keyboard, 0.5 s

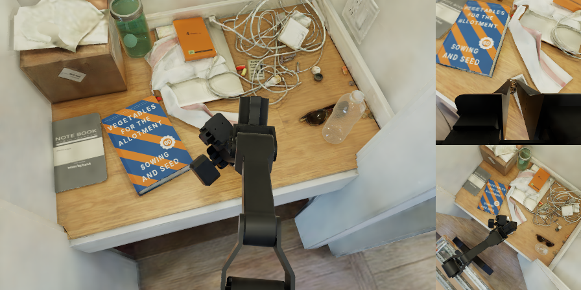R -3 702 317, -39 83 40, 72 0 70, 8. Camera 775, 0 91 42, 100 0 0

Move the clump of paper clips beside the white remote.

> d118 f12 w41 e15 x5
